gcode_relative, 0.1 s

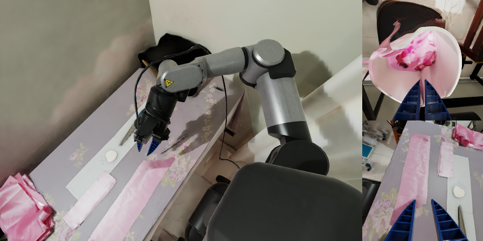R 378 -41 159, -5 70 -71, 98 17 10, 29. L 183 592 -219, 7 16 -98, -12 98 15, 6. Camera 192 5 757, 22 -33 -92, -82 -57 1

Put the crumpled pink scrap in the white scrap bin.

T1 G91 G1 X0.0 Y0.0 Z0.0 A0.0 B0.0 C0.0 S28.9
T2 G91 G1 X-0.3 Y-0.3 Z-9.7 A0.0 B0.0 C0.0 S0.0
